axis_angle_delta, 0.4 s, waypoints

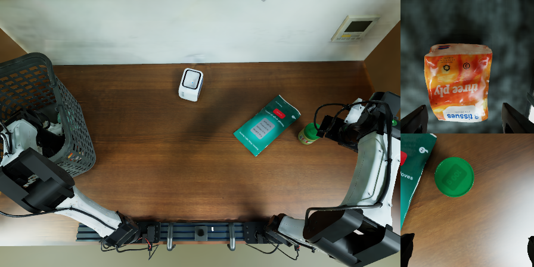R 296 -436 208, 31 -16 -94, -46 -89 0, 87. L 286 505 72, -2 -7 -100, 37 -93 6, 62. Camera 49 -7 860, 37 1 -93, 0 -100 -2

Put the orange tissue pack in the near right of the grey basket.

right position: 0.0 0.0 0.0; rotation: -0.53 -0.24 0.82 0.1; gripper: 8.7
left position: 3.3 3.0 18.0; rotation: 0.68 -0.74 -0.04 22.0; gripper: 6.3
